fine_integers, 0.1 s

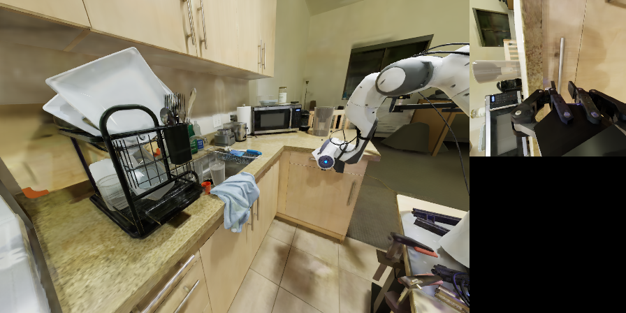R 497 -480 -65, 15 -93 -34, -5 33 -94, 32. Camera 327 672 382, 63 -69 -36, -75 -66 -5
49676,-48045,-6479,-1988,24896,-17538,3235

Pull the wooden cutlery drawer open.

50058,-50234,-7464,-1986,24922,-17507,3245
